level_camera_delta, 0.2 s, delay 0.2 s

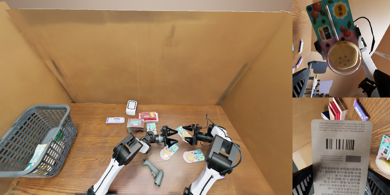R 276 758 404, -85 34 40, 10 86 -51, 77. L 212 755 374, 98 -18 0, -18 -95 26, 97. Camera 913, 1 71 71, 100 -1 0

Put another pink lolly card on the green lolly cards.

R500500500500500500495 L530491498497500498501
